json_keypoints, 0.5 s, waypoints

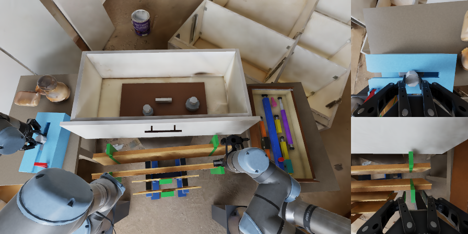R 266 -231 641, 10 1 -99, 13 -99 0, 52. L 333 619 653, 0 0 -100, 100 1 0, 37. Camera 148 6 1476, 37 -1 -93, 4 -100 2
{"right": {"points": [253.3, -232.9, 759.9, 261.0, -195.6, 640.5, 270.1, -267.2, 640.6]}, "left": {"points": [332.7, 619.6, 773.5, 361.7, 619.4, 653.5, 304.2, 618.5, 653.4]}}

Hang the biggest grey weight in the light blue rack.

{"right": {"points": [252.7, -233.6, 759.2, 261.2, -196.3, 639.9, 269.9, -267.7, 639.9]}, "left": {"points": [376.4, 620.9, 774.5, 386.5, 621.2, 654.5, 366.5, 621.1, 654.5]}}
